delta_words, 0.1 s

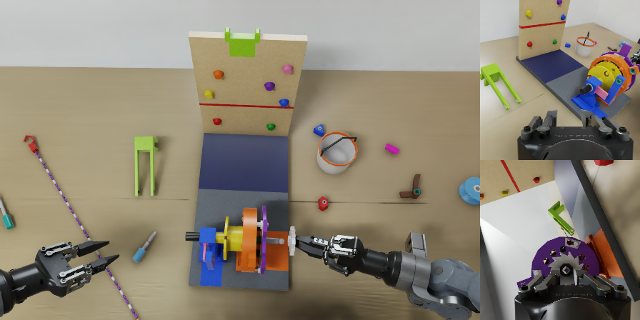R 123 812 214, -95 10 30, -2 93 -36, 21. L -246 744 181, 68 56 48, 67 -20 -72, 36. Camera 913, 0 90 45, 100 0 0

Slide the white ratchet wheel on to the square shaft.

R left 4 down 1 near 1 tipaway 0 close 21 L right 0 tipaway 0 close 1
